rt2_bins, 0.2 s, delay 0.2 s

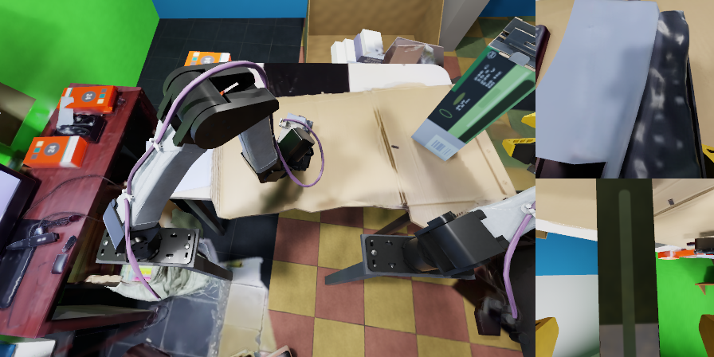R 304 -581 199, 61 62 -50, -71 71 1, 93. L 324 -25 70, 71 -17 -68, -24 -97 0, 86. Camera -86 0 737, 42 5 -91, 4 -100 -4

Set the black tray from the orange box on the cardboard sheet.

0 128 128 128 128 128 128 0 127 129 121 128 128 128 46
